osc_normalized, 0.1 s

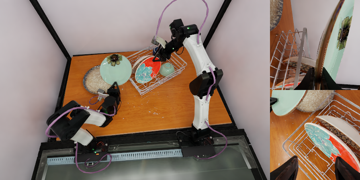R 422 -102 275, 12 66 -74, 93 -33 -15, 48. L 322 144 164, 99 -10 -4, 4 0 100, 5. Camera -161 36 883, 52 -1 -86, -6 -100 -3

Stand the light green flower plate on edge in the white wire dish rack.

[-0.010, 0.012, 0.015, 0.025, 0.052, -0.048, -0.09, -0.013, -0.079, 0.009, 0.008, -0.007, -0.024, 1.00]
